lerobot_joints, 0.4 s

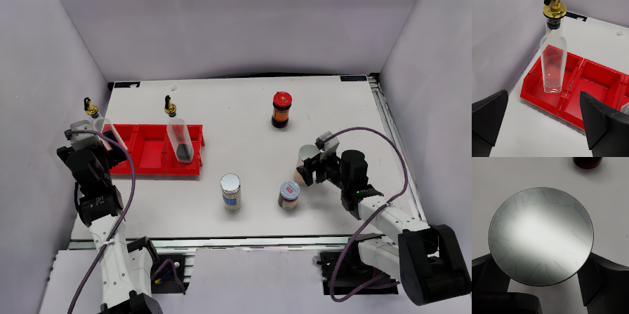R joints 11 61 16 23 -21 -7, 296 -188 102, 77 52 -36, 56 -83 -1, 65. L joints 24 39 37 -8 0 0, 270 425 259, 90 40 -18, 41 -91 0, 85. Camera -199 17 952, 53 3 -85, -1 -100 -4
{"right_j1.pos": 10.8, "right_j2.pos": 60.7, "right_j3.pos": 16.5, "right_j4.pos": 22.5, "right_j5.pos": -21.4, "right_j6.pos": -7.3, "right_grip.pos": 76, "left_j1.pos": 23.9, "left_j2.pos": 38.7, "left_j3.pos": 36.8, "left_j4.pos": -8.4, "left_j5.pos": -0.2, "left_j6.pos": 0.1, "left_grip.pos": 99}

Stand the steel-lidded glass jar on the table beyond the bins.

{"right_j1.pos": 10.7, "right_j2.pos": 60.1, "right_j3.pos": 17.2, "right_j4.pos": 19.8, "right_j5.pos": -21.4, "right_j6.pos": -7.3, "right_grip.pos": 27, "left_j1.pos": 23.9, "left_j2.pos": 38.6, "left_j3.pos": 36.7, "left_j4.pos": -8.3, "left_j5.pos": -0.3, "left_j6.pos": 0.1, "left_grip.pos": 100}
